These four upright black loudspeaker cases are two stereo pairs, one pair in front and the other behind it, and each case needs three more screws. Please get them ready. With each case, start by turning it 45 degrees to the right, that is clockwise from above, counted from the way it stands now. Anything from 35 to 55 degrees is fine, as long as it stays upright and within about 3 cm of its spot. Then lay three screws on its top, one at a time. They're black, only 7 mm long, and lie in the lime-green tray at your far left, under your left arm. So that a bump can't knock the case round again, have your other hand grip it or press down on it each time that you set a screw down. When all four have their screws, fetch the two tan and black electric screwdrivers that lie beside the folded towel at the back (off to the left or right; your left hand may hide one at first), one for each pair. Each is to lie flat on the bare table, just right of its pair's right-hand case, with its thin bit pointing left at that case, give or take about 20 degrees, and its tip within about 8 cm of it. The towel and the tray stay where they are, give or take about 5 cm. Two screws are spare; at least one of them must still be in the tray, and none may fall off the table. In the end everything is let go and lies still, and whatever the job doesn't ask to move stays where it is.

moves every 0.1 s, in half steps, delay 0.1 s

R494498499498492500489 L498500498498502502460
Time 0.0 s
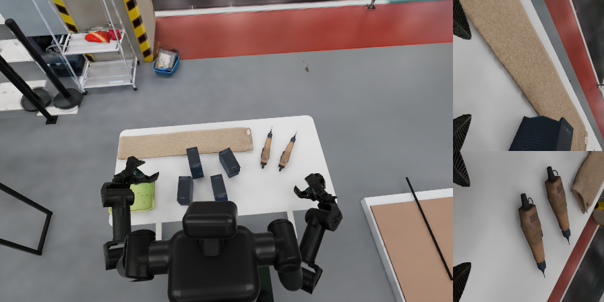C561 R596840399476563574582472550095e570797277 L400838416544561566581506442095e398793292

R490498498496486499489 L495500493498502502460
R476492500494476497490 L490498488495504503460
R458488499494468499495e558476504 L487498482495504503460
R447484499494464497500e562474506 L485498481495504503460
R447492489491462494500 L485500479493504503469
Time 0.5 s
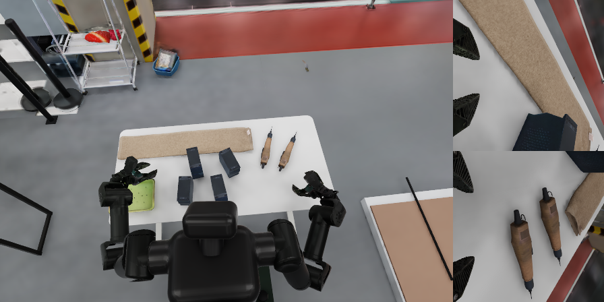C561 R588837399461567563568474569083e578794279 L399838413545564563579505439035e395791291

R440490492491462494500 L483498481495504505482
R442484496491464494500 L483498481495504505493
R441482498493462495500 L483500479495504503500
R441484498495462493500 L483498479495504503500
R444486497495462493500 L484498477493504503500
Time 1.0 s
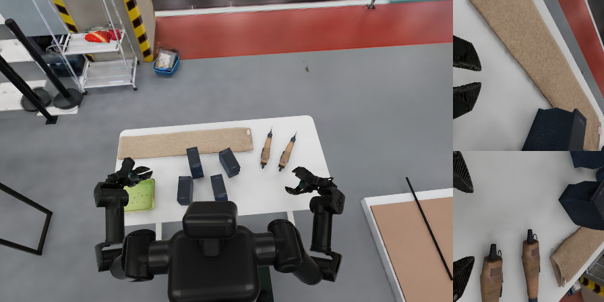C561 R571834396445574539536479591083e588789287 L395837407545568557576504435017e391789289

R444484497495462493500 L483498479493504505500
R446484497495462493500 L483498481495504505500
R444484497495462493500 L485498479495506505500
R446486497495462491500 L485500477495506503500
R448486497497462491500 L483498479495504503500
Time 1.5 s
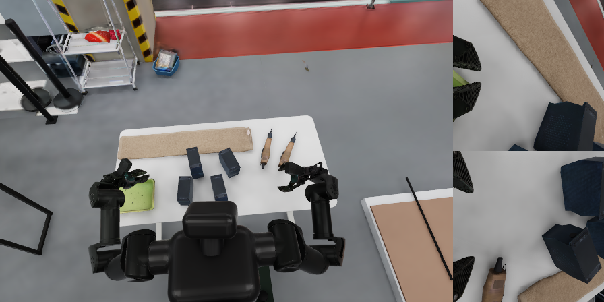C561 R558831394441579517505482598083e592785297 L392837403545572553573504432017e388787287

R448484497497464491500e528468553 L483500479495504505500
R448484497497464491500e527462557 L485498479495504505500
R450488496498462489500 L485500479493504505500
R448488495498462489500 L483500479493504505500
R449486500500462490500e502470561 L483498479495506505500
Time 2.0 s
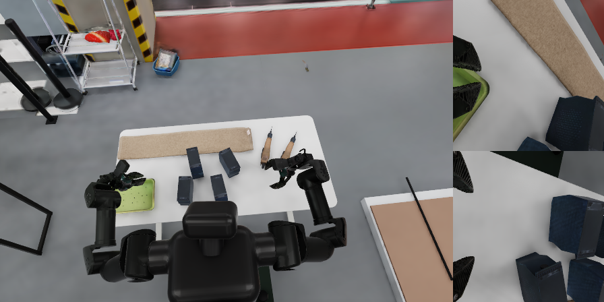C561 R542827392445584493467486593083e595779312 L388837397545576547570503429017e384784285

R447486499502462490500e502466563 L483500479495506505500
R454488496502462488500 L483500479495504505500
R450488496502462490500 L483500479495504505500
R443486499503462492500 L483500479495504503500
R441486498503462492500e478474561 L483500479495506505500
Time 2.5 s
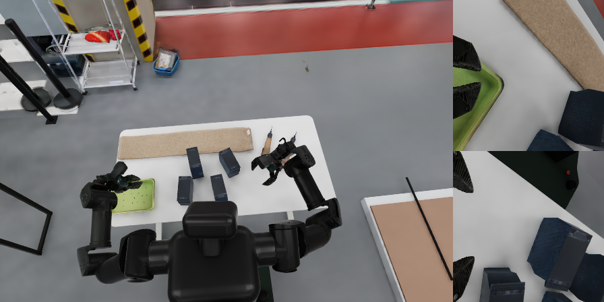C561 R532825391457588479439489578083e591775326 L385837392544579542567502426017e382782284

R441486500503462492500e480466562 L483500479495506505500
R452488498504462490500 L483500479495504505500
R446488497503464492500 L484502477495504505500
R440488496505462493500 L483502479495504505500
R441488498507462493500e463466555 L483502479495504505500
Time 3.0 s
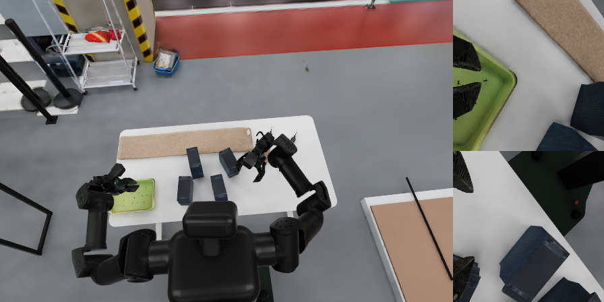C561 R518822390472591469416492553083e582770340 L381837387542583537564502423017e379779282

R443488499507462493500e463458555 L483500479495504505500
R446488497508462491500 L483500479495506505500
R442488496505462493500 L483500479495506505500
R440488496507462495500 L481504479495504505500
R444490497509462493500 L483504479495504505500
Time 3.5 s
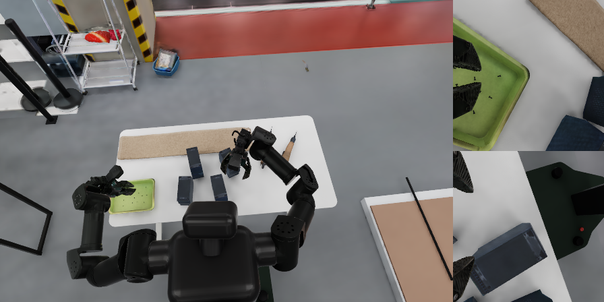C561 R504819389488594468402495521083e570762351 L377837382540586532560501420017e376776280

R442492495507462495500e439460539 L484506477495504505500
R446492497507464495500e440462535 L483506479495504505500
R467494501507478495500 L488504486
R472498499505482497500 L491506490497502504500
R474500500504478499500 L491508490
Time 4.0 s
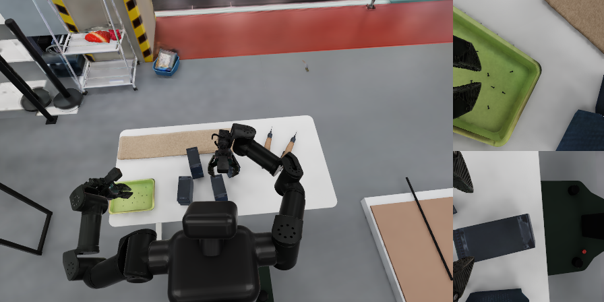C561 R493818388500596472400498495083e558755359 L375838378538588528558501419017e375775279

R470500497504480499500e466464519 L491510490497504504500
R480500499504486499500e479458517 L493508493
R491500505505484497500 L497508495
R488506500505484497500 L496510497
R488508498504486499500 L498512498
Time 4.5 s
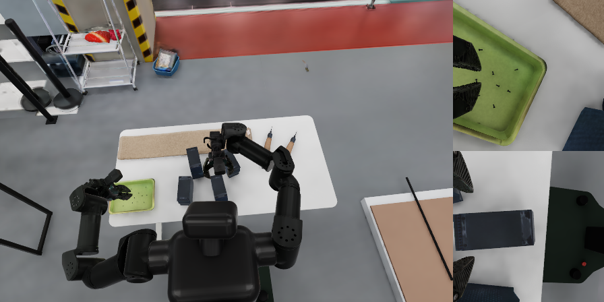C561 R488819387504597475402499480083e551749361 L374840377538589526556501417017e375774278

R494510499502492500500e489472508 L498508500
R498512502e494466511 L500506500
R507508505 L500506502
R502504500 L500504500
hold
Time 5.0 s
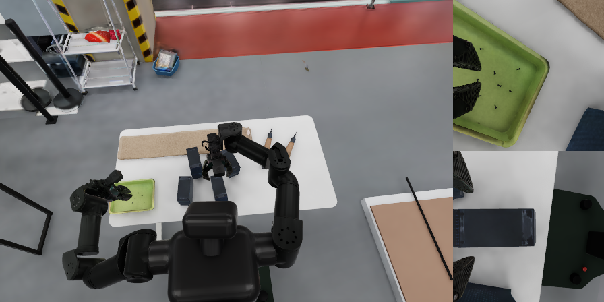C561 R488821387505597476403499477083e548747362 L374842377538589526556501417017e375775279

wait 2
R496526501 L494504513498496500500
R493550505500498498500 L488508524498490500500
R498560498 L484510536500486500500
R499550496 L484514538500486500500
R501540496e486504498 L486512534500488500500
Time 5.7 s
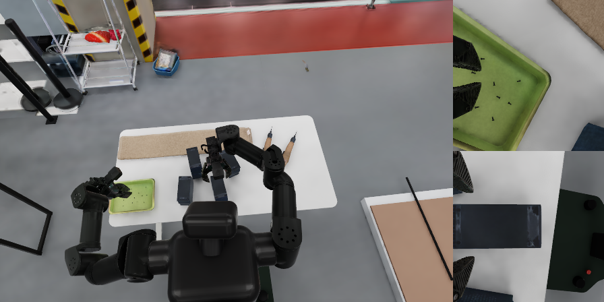C561 R487831388506597477403500476083e544749362 L370844383535589529563500423017e376776283

R501526496e490496500 L492508521500492500500
R504508503 L495510515500494500500
L494514513500494500500
L496512513500494500500
L494510511
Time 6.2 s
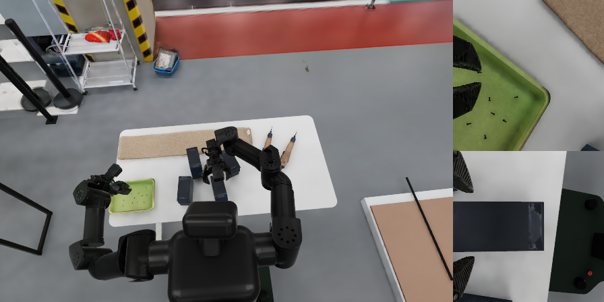C561 R487834388506597476403500476083e542749361 L368847387533589531568500427017e377777288

L496508510500496500500
L497512506
L499514504
L500512502
L500506502
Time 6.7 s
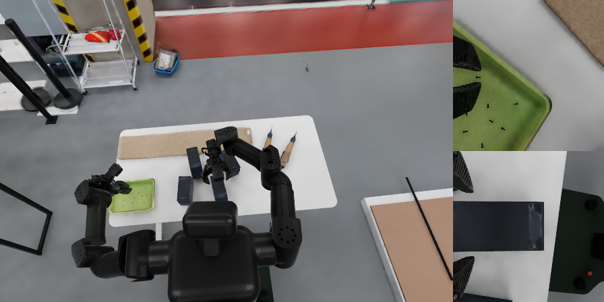C561 R487834388506597476403500476083e542749361 L368849388532589531569500428017e378778290

hold
hold
hold
L502506500
L502512498
L502516498
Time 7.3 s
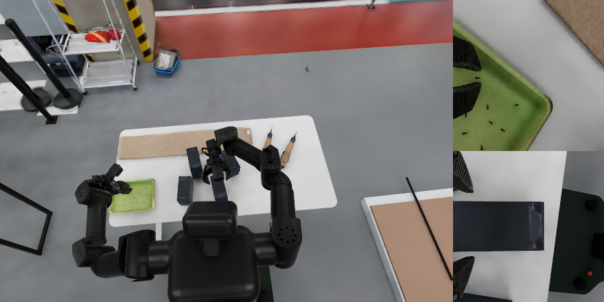C561 R487834388506597476403500476083e542749361 L368851389532589532569500428017e379778290

L501516496
L500512498
L500506498
L500506498
L501506496
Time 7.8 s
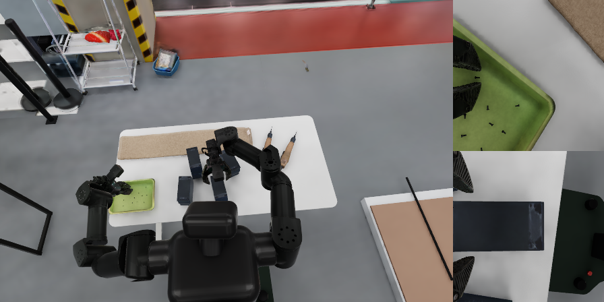C561 R487834388506597476403500476083e542749361 L368852389532589532569501428017e379779290

L501506496
L501506496
L501504496
L501504496
L501506496
R500500500500500500460 L501504496500498500482
R500500500500500500460 L501504496500498500482
R500500500500500500460 L501506496498498500489
R502500500500500500460 L501506496
R502500500500500500460 L501506496
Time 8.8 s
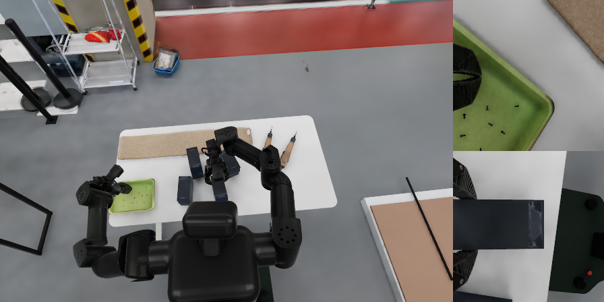C561 R487834388506597476403500476062e543749361 L368852389532589532570501429002e379779290

R502500500500500500460 L501506496
R502498500500504500490 L501506496
R504496501500510500490 L501506496
R508494501500520502490 L501506496
R508494501500526502490 L501506496
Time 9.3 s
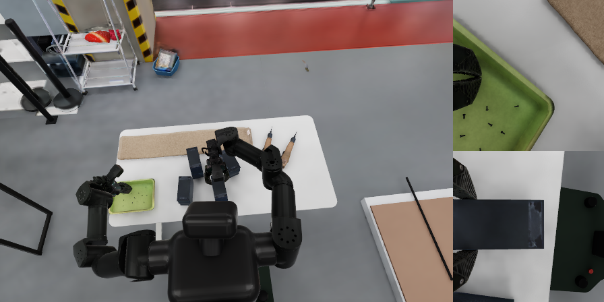C561 R487834388505597476401501483062e546749361 L368852389532589532570501429002e379779290

R508496499500532502490 L501506496
R509498497500534502490 L501506496
R509498497500534502490 L501506496
R509498497498534502490 L501506496
R509498495498534502490 L501506496
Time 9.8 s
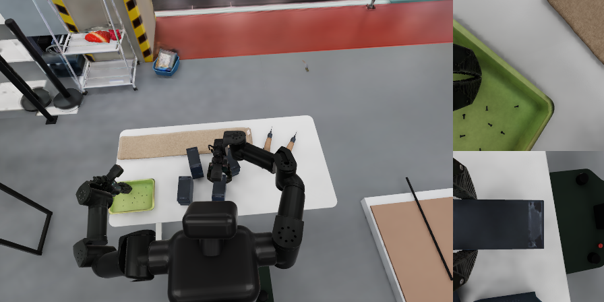C561 R489833388497597476401500513062e559750360 L368852389532589532570501429002e379779290

R509498497500536502490 L501506496
R507498495500536502490 L501506496
R509498495500534502490 L501506496
R507498493500530500490 L501506494
R507500495500528500490 L501506494
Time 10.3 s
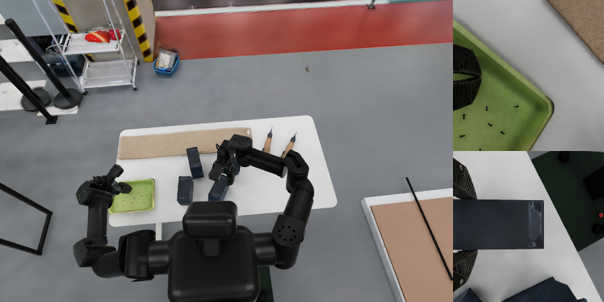C561 R492834388491597479410501543062e568751357 L368852389532589532570501429002e379779290

R503502494500520502490 L501506496
R505504497500516502490 L501506496
R502502498500510502490 L501506494
L501506494
L501506496
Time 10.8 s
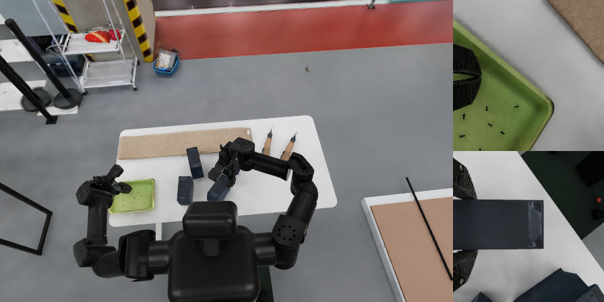C561 R493834387488597480415500552062e572752356 L368852389532589532570501429002e379779290

L501506496
L501506494
L501506494
L501506494
L501506496
L501506494
L503488494
L505468495500502498498
L521448497505504497498
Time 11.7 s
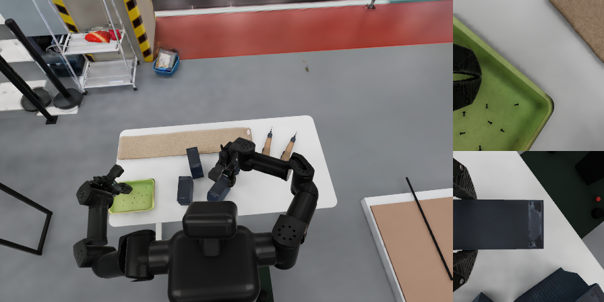C561 R493834387487597480415500553062e572752355 L370849388533589532570500428002e379779288

L535442498505502495498
L551452496505504495498
L556458495505504495498
L564462494505502493498
L566466495505502493498
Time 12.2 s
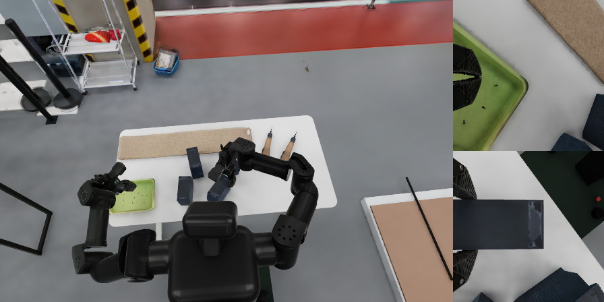C561 R493834387487597480415500553062e572752355 L381838387537586535569500427002e379779284

L568468495505504495498
L566470495505504495498
L566472495505504495498
L566474493505504493498
L568474495507504493498
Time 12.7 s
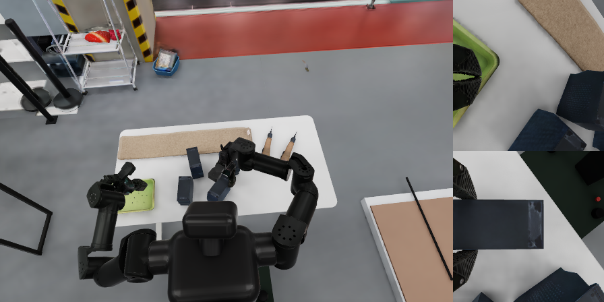C561 R493834387487597480415500553062e572752355 L398831386543582538567500425002e383783280

L568474495505502495498
L568476495505504495498
L568476495507504495498
L568480493505504493498
L570480493505504493498
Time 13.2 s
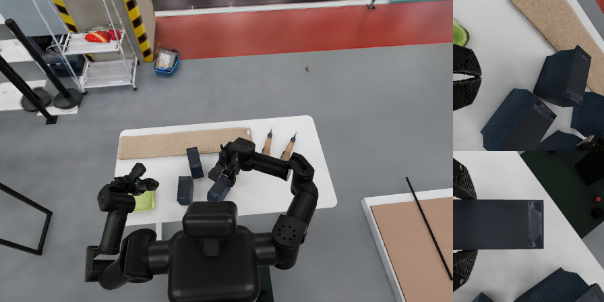C561 R493834387487597480415500553062e572752355 L417825385548578541565500424002e388787278

L570480495505504495498
L570480493505504495498
L570480495505504493498
L572480496505504493498
L572482496505504495498
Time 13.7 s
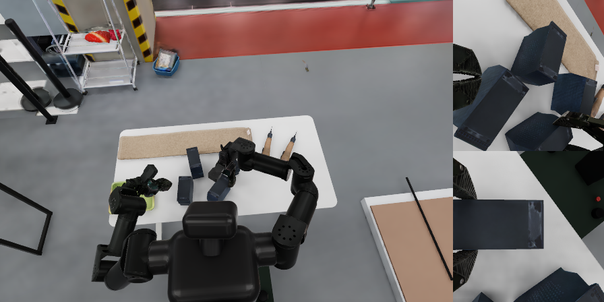C561 R493834387487597480415500553062e572752355 L432821383553574542563500422002e392790278

L572480496505504493498
L570482495505504493498
L570484493507504495498
L572484494505504495498
L574486492505504493498
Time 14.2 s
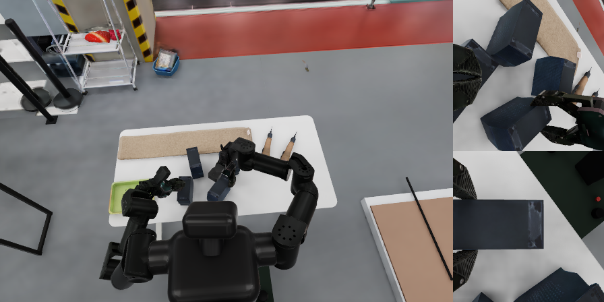C561 R493834387487597480415500553062e572752355 L450818382557569544561500421002e399794279

L572486496505504493498
L572490492503504492498
L572490494505504493498
L574492494505504493498
L574496492505504495498
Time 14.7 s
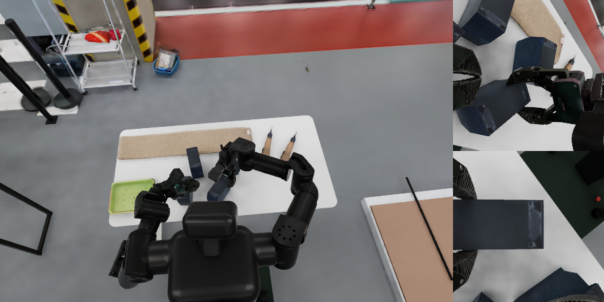C561 R493834387487597480415500553062e572752355 L468815381562563546559500419002e406798280

L570498491505504495498
L544498493503502494498
L535506496501502496498
L537512498503502496498
L537512494
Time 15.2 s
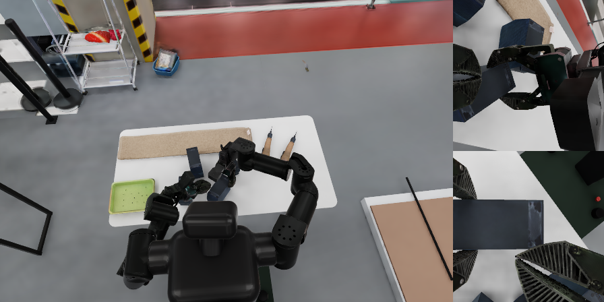C561 R493834387487597480415500553062e572752355 L481816380566559547558501418002e413800279

L523512494
L515514496500502498498
L508516499
L505518497500500498498e489496490
L504514499e487496492
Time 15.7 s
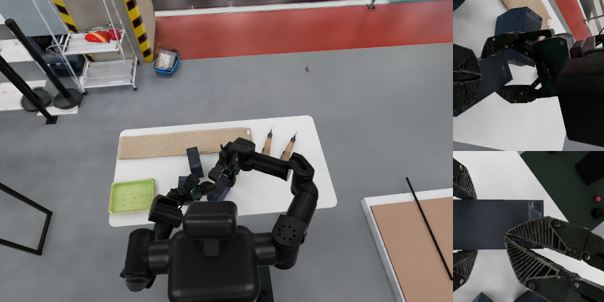C561 R493834387487597480415500553062e572752355 L485820379567557547557501418002e415800276

L499516496
L500514498
L500516498
L498514498
L498506500
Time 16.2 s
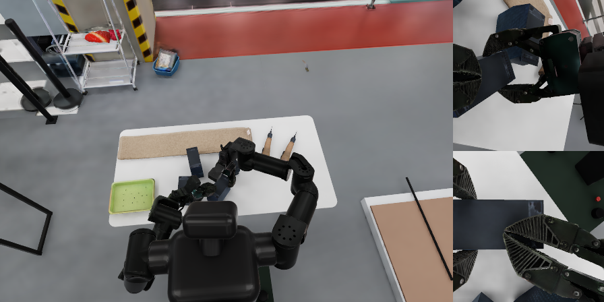C561 R493834387487597480415500553062e572752355 L485823379567558547557501418002e414800275

hold
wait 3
L500500500500502498515
L500500498500502498515
L494486497498500502512
L494468499498500502505
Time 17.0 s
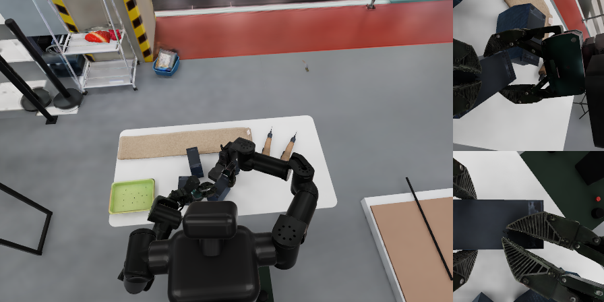C561 R493834387487597480415500553062e572752355 L484823379567558546557499418015e413800275

L472464508499500504500
L450476510499498506500
L435486514499496508500
L433490511497498508500
L431494513497498508500
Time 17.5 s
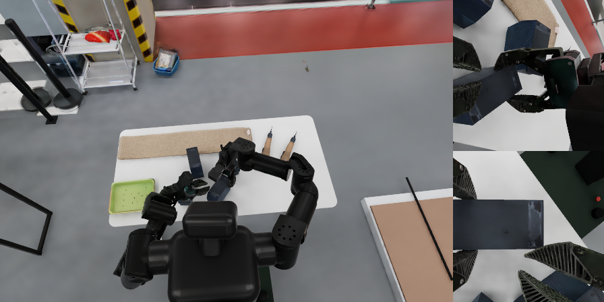C561 R493834387487597480415500553062e572752355 L473818380563563545558499419016e407798280

L429496513497496506500
L429500511497496506500
L429502511495496507500
L430504509495498507500e460480508
L429504513497498508500
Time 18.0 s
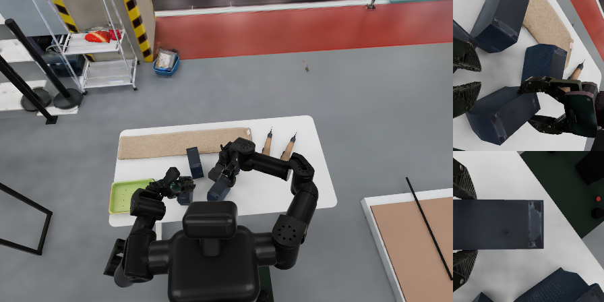C561 R493834387487597480415500553062e572752355 L455818382558569544561499421016e399794281

L427506512495496507500
L431506511495496507500
L431508511497496508500
L432510509495498507500
L430512507495498507500
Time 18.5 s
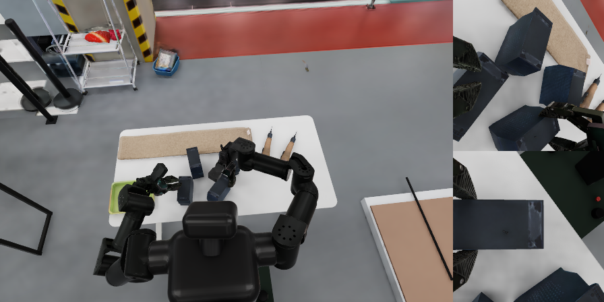C561 R493834387487597480415500553062e572752355 L437821385552575542563499423016e391789282

L429510511495498507500
L432514509495498507500
L431514511495496507500
L434516507495496505500
L434516509495498505500
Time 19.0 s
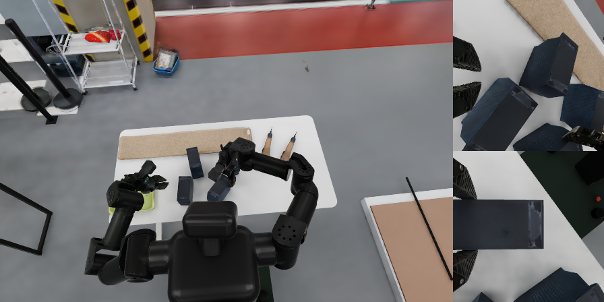C561 R493834387487597480415500553062e572752355 L419824387546580540566500425016e384784283

L434522507493498507500
L434522509495496507500
L436524508495498505500
L436526508495498505500
L438530508495496507500
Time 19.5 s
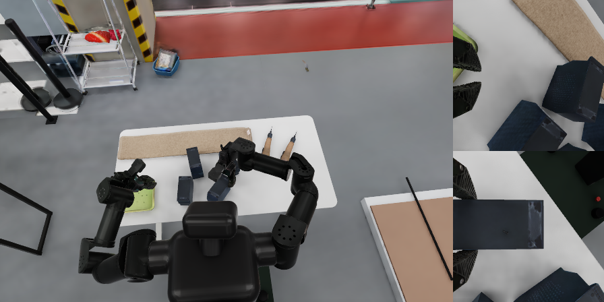C561 R493834387487597480415500553062e572752355 L403831389540584536568500426016e381781284

L442534507495498507500
L446542507495498505500
L450546506495498505500
L471530503
L481528503497498504500
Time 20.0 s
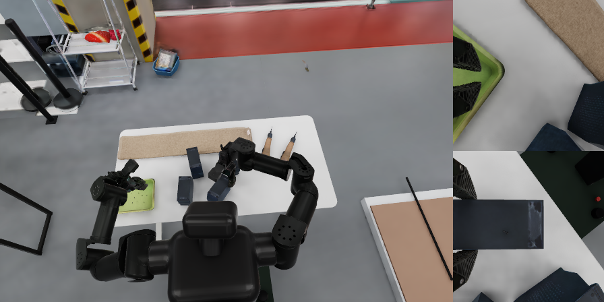C561 R493834387487597480415500553062e572752355 L391841390535588533569500428016e379779287

L483532505
L488534502498500502500
L494524501
L500518502
L502520502
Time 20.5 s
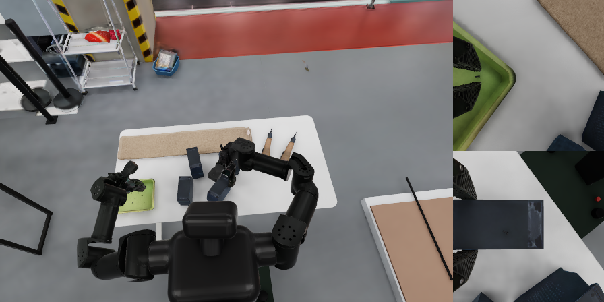C561 R493834387487597480415500553062e572752355 L387847391533589532570500428016e380780288

L502520502500500500500
L502516502
L504512503
L502514500
L502516500
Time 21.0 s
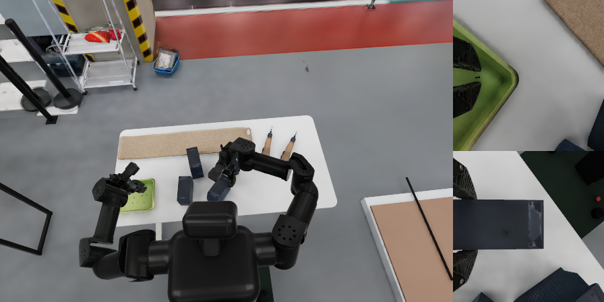C561 R493834387487597480415500553062e572752355 L387851391533589532570500429016e381781289

L502512500
L504506501
L504504501
L504504501
L504504501
L502504498
L502504498
L502504498
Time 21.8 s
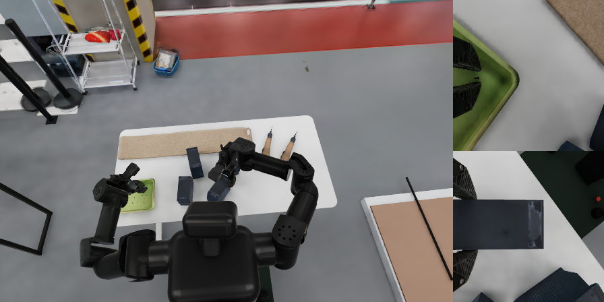C561 R493834387487597480415500553062e572752355 L387852391533589532570500428016e381781289

hold
L502502498498500500483
L500502498498500500483
L500504498500500502490
L498504498
L499504496
